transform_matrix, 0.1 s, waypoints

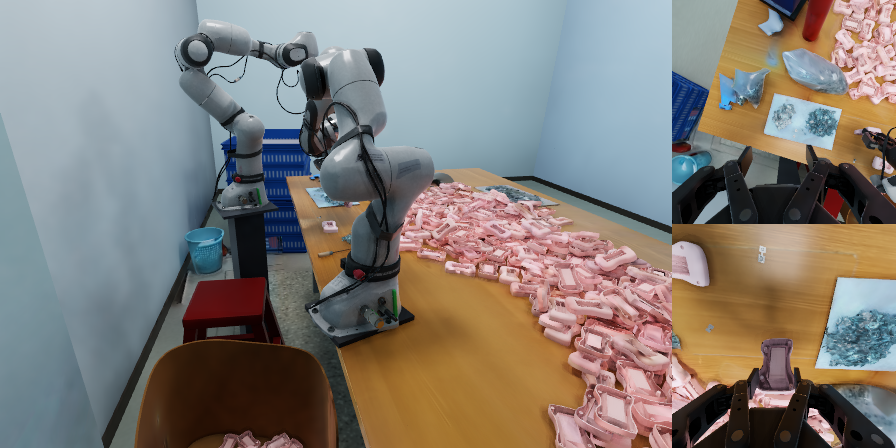R 323 157 96, 35 -7 -93, 21 98 0, 51. L 349 487 362, 17 0 -99, 0 -100 0, 75. Camera -464 -1113 527, 46 81 -36, 87 -49 0
right matrix: -0.913 0.205 0.352 0.323 0.191 0.979 -0.075 0.157 -0.360 -0.001 -0.933 0.096; gripper: 0.051
left matrix: 0.985 0.004 0.170 0.349 0.004 -1.000 -0.002 0.487 0.170 0.002 -0.985 0.362; gripper: 0.075

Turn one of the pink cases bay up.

right matrix: -0.785 0.173 0.594 0.329 0.140 0.985 -0.103 0.154 -0.603 0.002 -0.798 0.100; gripper: 0.011
left matrix: 0.984 0.005 0.178 0.349 0.005 -1.000 0.000 0.487 0.178 0.001 -0.984 0.361; gripper: 0.074
